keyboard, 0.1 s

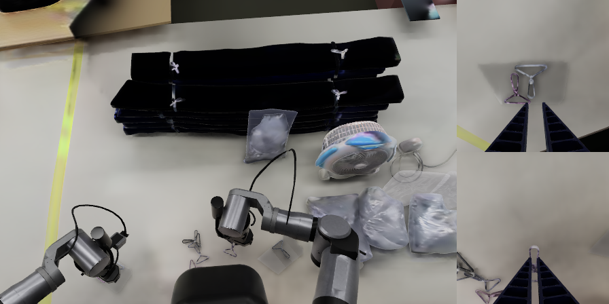R 2 1256 271, 0 100 -1, 93 0 -37, 9. L -409 1249 167, -4 100 -4, 86 1 -51, 21. Camera 1299, -1 90 44, 100 1 0

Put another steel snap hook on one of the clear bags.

R> d1 r2 x9 L> d1 r2 w1 x1
